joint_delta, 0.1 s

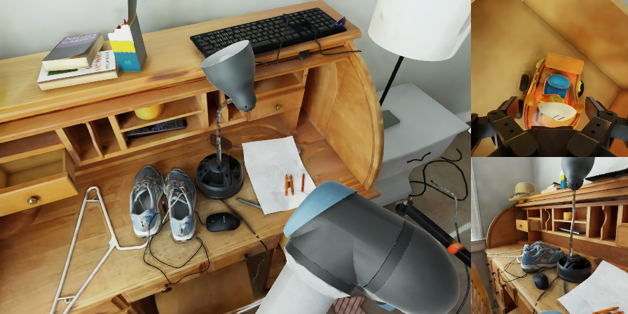R joints -240 -34 102 -179 -96 -12, 426 -534 -109, 7 -35 -93, -76 -62 18, 85. Camera 154 -3 876, 60 -24 -76, -37 -93 1

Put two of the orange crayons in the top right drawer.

R501482511508499501501
